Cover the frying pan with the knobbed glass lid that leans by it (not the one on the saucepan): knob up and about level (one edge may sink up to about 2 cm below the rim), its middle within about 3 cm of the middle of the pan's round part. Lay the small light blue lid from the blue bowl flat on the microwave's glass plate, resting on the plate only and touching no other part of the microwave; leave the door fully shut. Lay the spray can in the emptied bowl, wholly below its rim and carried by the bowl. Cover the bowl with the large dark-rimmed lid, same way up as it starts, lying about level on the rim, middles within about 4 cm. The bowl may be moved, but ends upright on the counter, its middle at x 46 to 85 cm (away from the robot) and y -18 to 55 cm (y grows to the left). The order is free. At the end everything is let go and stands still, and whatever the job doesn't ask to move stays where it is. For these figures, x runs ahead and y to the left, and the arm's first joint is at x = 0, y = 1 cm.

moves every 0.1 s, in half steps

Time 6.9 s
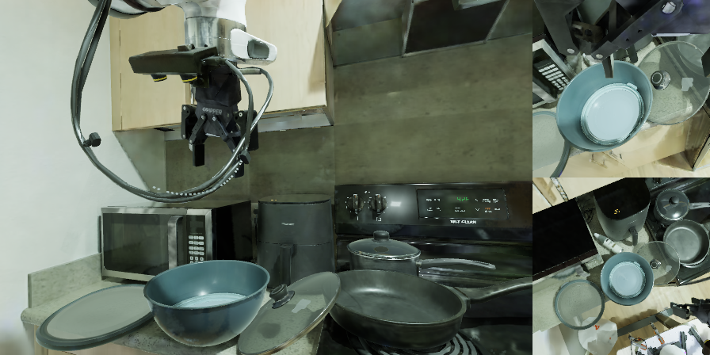C499 R482493358493595532421476556087e419439237

R489506515499498499478
R478510531496496496478
R453522565491494495482
R430532596487492491493
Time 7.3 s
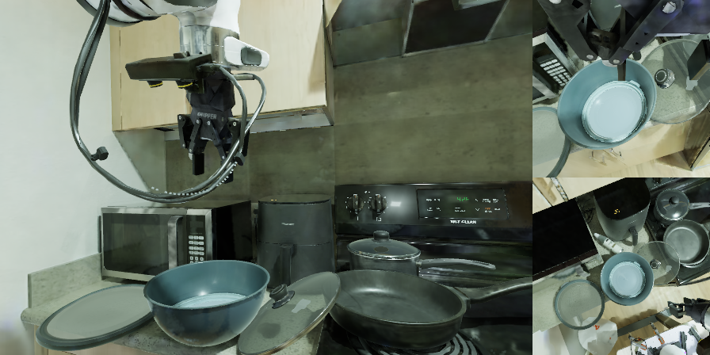C499 R478494362494596529419479554065e420438240

R417538619485490489500
R414540629482490490500
R415538634484490491500
R420536635483490492500
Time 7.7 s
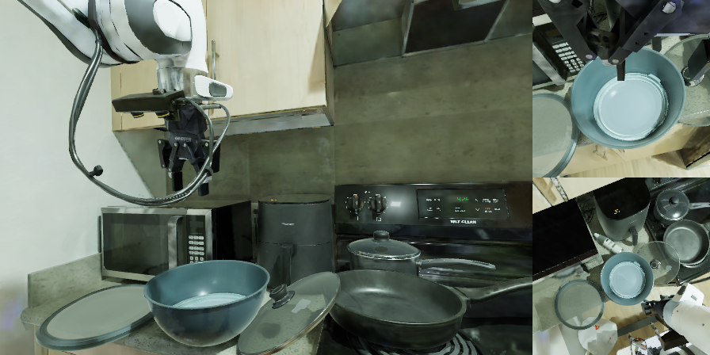C499 R465501376498598522415487550066e423433249

R421536636482490490500
R423536637482490490500
R424536639481490488500
R423536640482490487500
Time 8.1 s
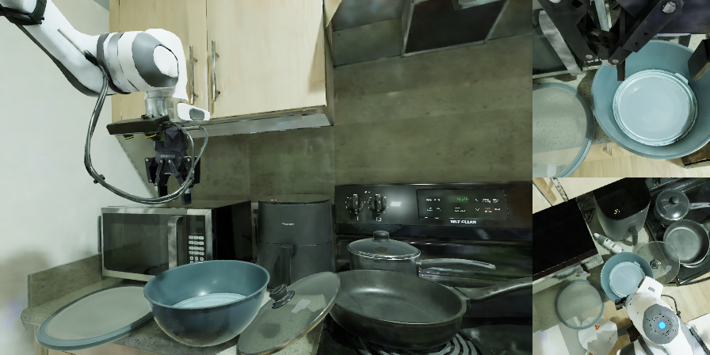C499 R450508396502599512411496545066e428428270

R423536640482490487500
R421536642481490488500
R421536639479490487500
R421536639478490488500
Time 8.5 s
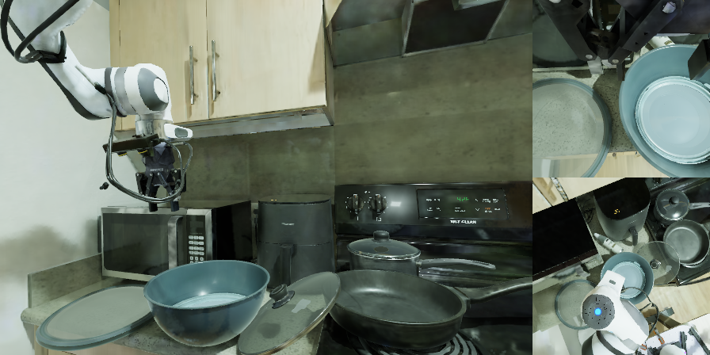C499 R437514414508600505408505539066e433429292

R427540641480492490500
R434544645481492491500
R462552651485496492500
R483558654488498492500
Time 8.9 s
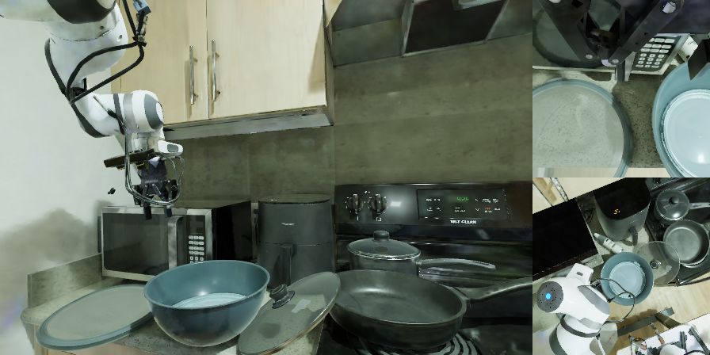C499 R426521433512599498406512532066e436438315

R505554636491502495500
R516548617494504497500
R520532588497504497500
R519518566
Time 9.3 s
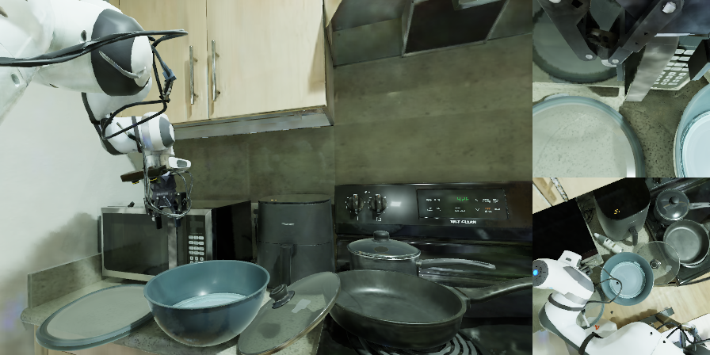C499 R427530447511599496406512532066e437449332

R512502540
R508492524
R506488511
R507488507497500495500
